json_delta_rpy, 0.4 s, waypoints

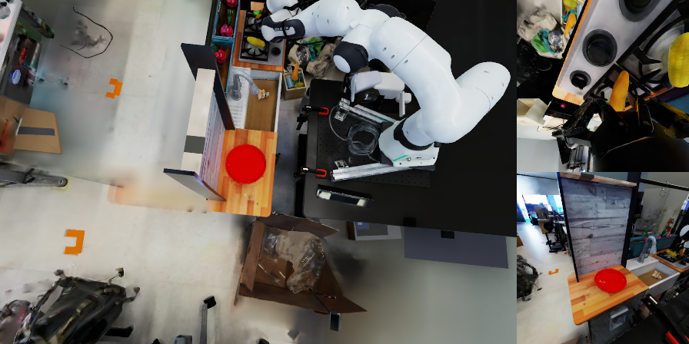R 591 -599 49, 28 -34 -90, 77 63 0, 57. Camera 507 392 1144, 1 -21 -98, -99 -13 2

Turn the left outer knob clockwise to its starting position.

{"arm": {"position": {"x": -3.7, "y": 6.9, "z": 43.5}, "rotation": {"roll": -0.5, "pitch": 1.6, "yaw": 6.6}, "grip": 0.64}}
